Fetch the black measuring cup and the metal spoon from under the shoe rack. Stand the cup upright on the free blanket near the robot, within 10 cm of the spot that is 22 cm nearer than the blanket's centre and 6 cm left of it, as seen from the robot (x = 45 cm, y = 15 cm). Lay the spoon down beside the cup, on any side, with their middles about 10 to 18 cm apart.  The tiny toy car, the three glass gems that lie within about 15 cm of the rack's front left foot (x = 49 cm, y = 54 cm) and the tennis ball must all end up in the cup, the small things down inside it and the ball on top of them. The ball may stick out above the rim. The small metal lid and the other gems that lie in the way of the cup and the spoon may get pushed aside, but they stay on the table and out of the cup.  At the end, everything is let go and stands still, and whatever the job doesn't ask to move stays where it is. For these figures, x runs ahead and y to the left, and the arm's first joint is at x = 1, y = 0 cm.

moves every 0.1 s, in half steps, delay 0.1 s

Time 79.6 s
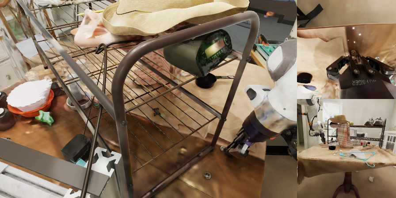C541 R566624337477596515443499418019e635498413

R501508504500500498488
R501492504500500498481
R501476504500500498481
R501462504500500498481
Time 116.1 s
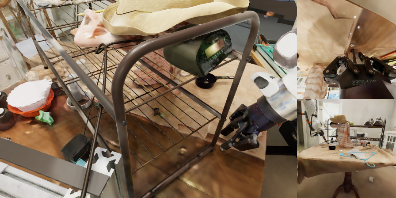C541 R560615340455588512475501403042e642490413

R499544496
R497544490
R494544485
R492538483
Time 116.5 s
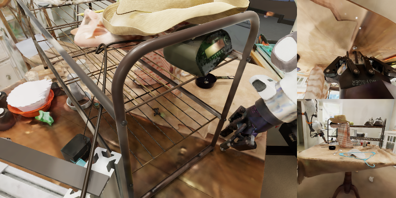C541 R561619342456589514475502403039e642491413

R490534481494498503500
R489530478494498503500
R489528478494498503500
R489526478496498503500
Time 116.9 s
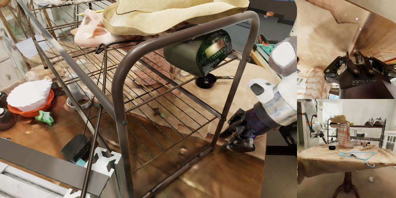C541 R561622343456589514475503403039e642493412

R487524478496498503500
R487522476493498505500
R485522476493500505500
R485520476493500505500
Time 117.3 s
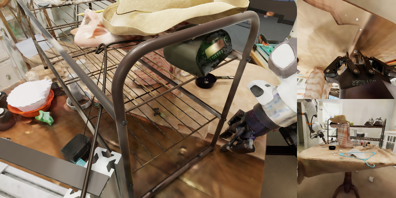C541 R561623343456589514475503403039e642493412

R485520476493498505500
R485518476493498505492
R483516476494498503492
R485516480496498503489
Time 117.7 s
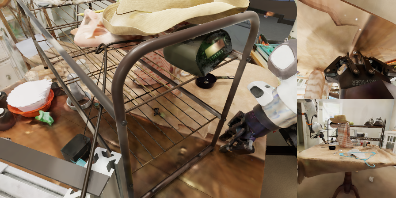C541 R561624342456589513475502403034e641494411

R488512484497498504495
R493512491498500502491
R497508496
R500510498500500500489
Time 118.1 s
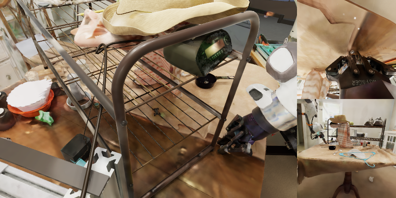C541 R559624340454588511475500403023e641495410

R502510500500500498495
R502508502500500498488
R504506503500500498490
R504488503500500498482
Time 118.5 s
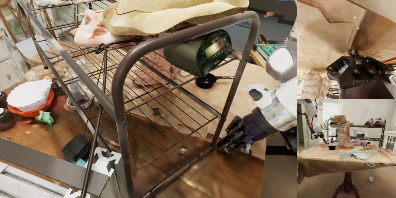C541 R559624340454588511475499403017e641496410

R506470501500500498482
R516456498500500498483
R527444497
R528448500
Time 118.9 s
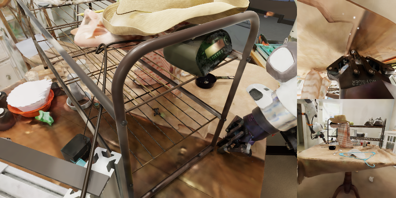C541 R559623339454588511476499403017e641495410

R527456508
R524466517
R523474523504502497490
R523476525507502495490
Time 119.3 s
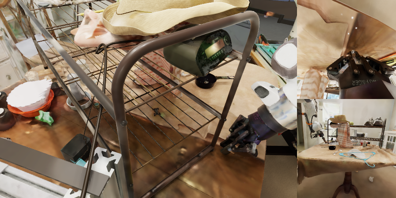C541 R560620336453588509477497403017e642494411

R521476523506502497490
R519476521504502497490
R514480514
R509488509
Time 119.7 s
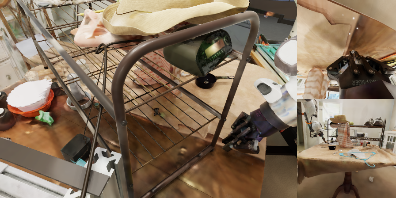C541 R562618338454588511475499403017e643492412

R503496504
hold
R496506497
R496506497
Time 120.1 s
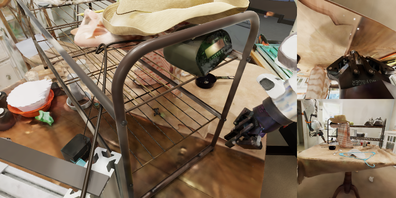C541 R563616340454588511475500403017e644490413

R495506495
R495506495
R495506495
R495506495
R495506495
R495504495
R495504495
R495502493
